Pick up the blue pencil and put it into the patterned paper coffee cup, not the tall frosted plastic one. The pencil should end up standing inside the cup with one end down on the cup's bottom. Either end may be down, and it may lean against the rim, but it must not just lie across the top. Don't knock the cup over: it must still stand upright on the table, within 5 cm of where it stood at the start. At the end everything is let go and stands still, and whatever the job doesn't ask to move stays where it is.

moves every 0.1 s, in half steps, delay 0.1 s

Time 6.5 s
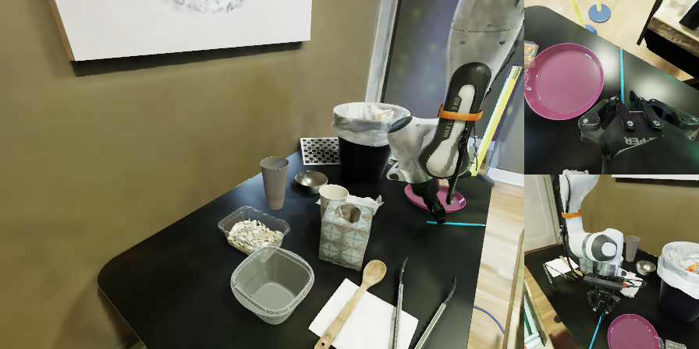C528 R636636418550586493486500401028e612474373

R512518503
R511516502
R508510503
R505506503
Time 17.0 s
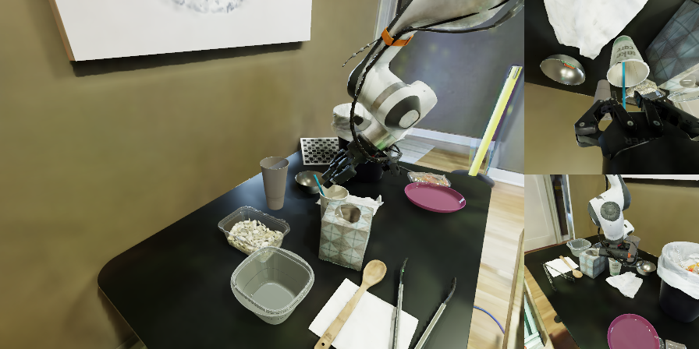C528 R546603429436577509486500401051e613463357

R575354477498502499533
R558382474497502501524
R541422470497502501514
R526462467496500499505
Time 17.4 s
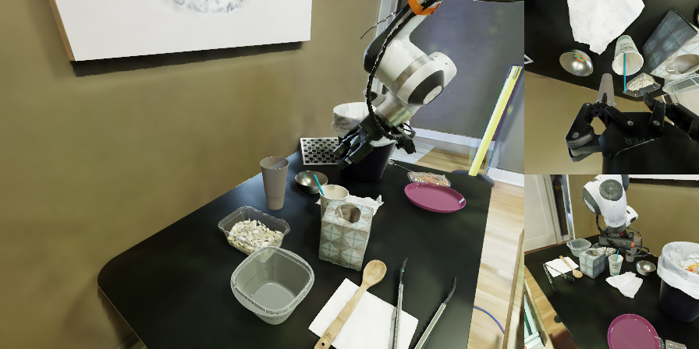C528 R553587430436576511486502401086e622456349

R519490472494500498500
R514500478493500496500
R511500483495500497500
R507494490
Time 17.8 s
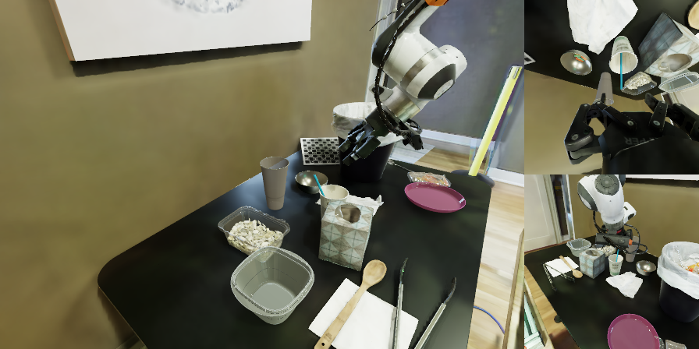C528 R555585427436576510486501401089e626453346

R503492492
R501490496
R499494497
hold
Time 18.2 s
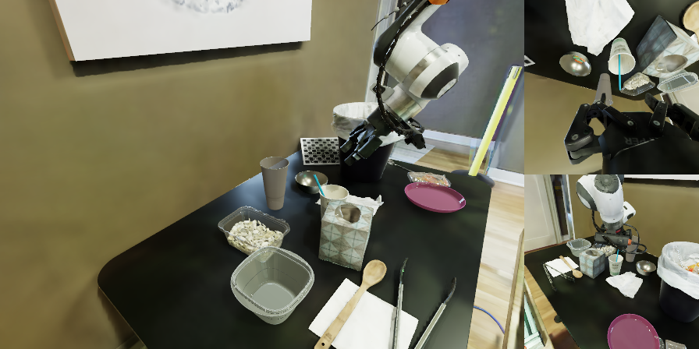C528 R555584426437577510485500401089e626453345

hold
hold
hold
hold
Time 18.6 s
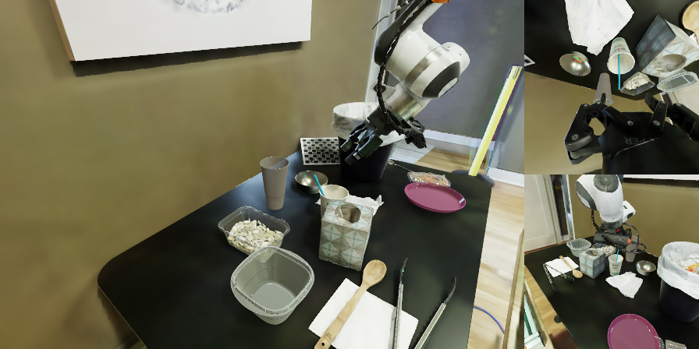C528 R556584426437577510485500401089e627453344

hold
hold
hold
hold
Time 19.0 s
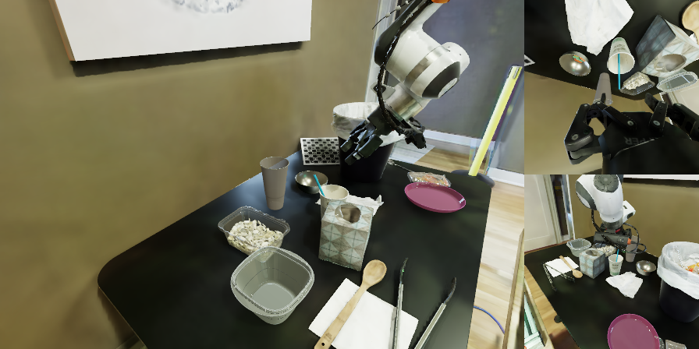C528 R555584426437577509485500401089e627453344

hold
hold
hold
hold
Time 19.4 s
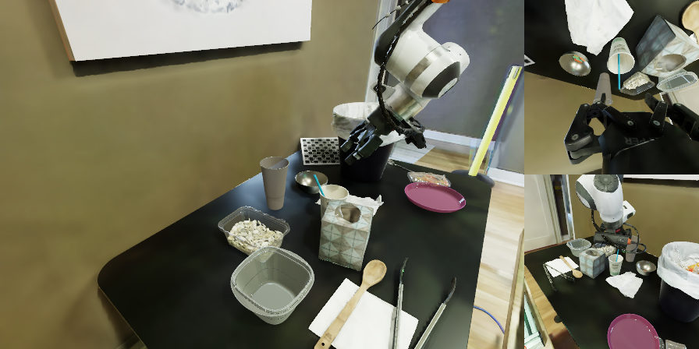C528 R555584426437577509485500401089e627453344

hold
hold
hold
hold
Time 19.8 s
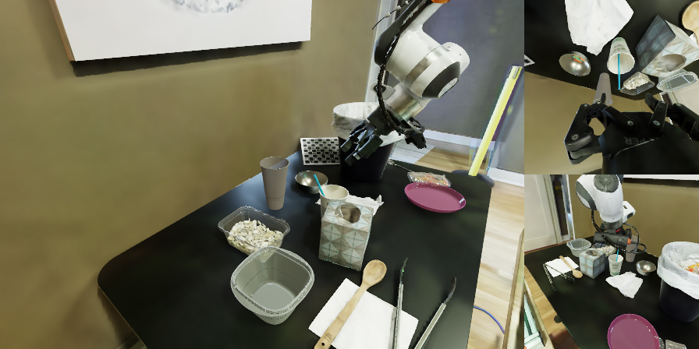C528 R555584426437577509485500401089e627453344

done
